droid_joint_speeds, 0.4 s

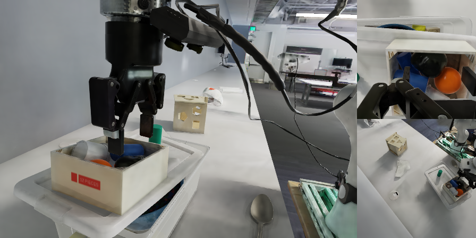R joints 46 6 -13 -107 0 114 42, 497 324 205, 0 0 -100, 14 99 0, 73. Camera 354 611 341, 24 -93 -29, -96 -27 7

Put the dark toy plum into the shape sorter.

[-0.02, 0.04, 0.01, -0.08, 0.01, 0.12, -0.01, 0.17]
